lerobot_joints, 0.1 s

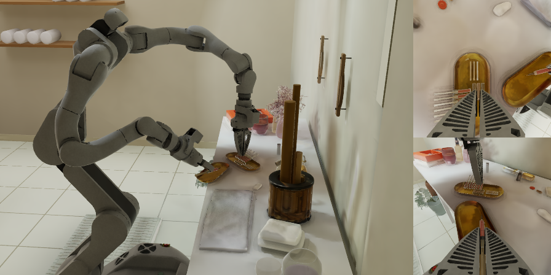R joints -73 -25 -21 -142 -2 -58 25, 383 25 43, 51 58 -64, 75 -66 0, 8. L joints -42 43 109 -88 -72 65 -25, 508 180 55, -2 -15 -99, -81 -58 10, 5. Camera 552 -1767 836, -10 93 -34, 99 10 0
{"right_j1.pos": -72.6, "right_j2.pos": -25.2, "right_j3.pos": -21.1, "right_j4.pos": -141.7, "right_j5.pos": -2.1, "right_j6.pos": -58.2, "right_j7.pos": 24.6, "right_grip.pos": 7, "left_j1.pos": -41.6, "left_j2.pos": 43.3, "left_j3.pos": 108.5, "left_j4.pos": -88.5, "left_j5.pos": -71.6, "left_j6.pos": 65.0, "left_j7.pos": -25.2, "left_grip.pos": 5}

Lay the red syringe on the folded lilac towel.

{"right_j1.pos": -71.8, "right_j2.pos": -27.0, "right_j3.pos": -16.9, "right_j4.pos": -143.9, "right_j5.pos": -0.1, "right_j6.pos": -59.3, "right_j7.pos": 28.2, "right_grip.pos": 2, "left_j1.pos": -41.0, "left_j2.pos": 42.1, "left_j3.pos": 107.9, "left_j4.pos": -87.7, "left_j5.pos": -72.5, "left_j6.pos": 65.3, "left_j7.pos": -23.6, "left_grip.pos": 5}
